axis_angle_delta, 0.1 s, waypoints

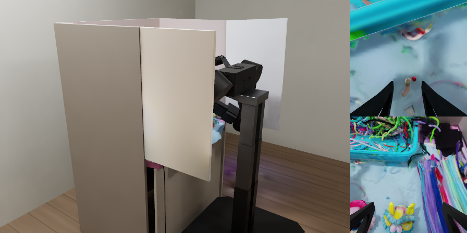R 440 -186 134, 74 0 -67, 0 -100 0, 98. L 534 43 13, 29 -14 -95, -40 -92 2, 42. Camera -660 1460 798, 55 -76 -34, -81 -58 0

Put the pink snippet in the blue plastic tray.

right position: 0.0 0.0 -0.1; rotation: 0.66 0.07 -0.75 0.2; gripper: 10.0
left position: -0.2 0.0 -0.6; rotation: 0.99 0.07 -0.13 0.6; gripper: 2.7
